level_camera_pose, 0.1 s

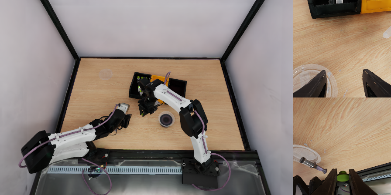R -19 872 378, -34 90 -26, 71 7 -70, 15. L -113 881 380, 38 65 66, 90 -10 -42, 41. Camera 968, 0 87 49, 100 0 0
R495718345466590474571507430015 L472720345538565566590490458041

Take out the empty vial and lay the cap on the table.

R493720341479594472586504449000 L459723342514577563598497482042
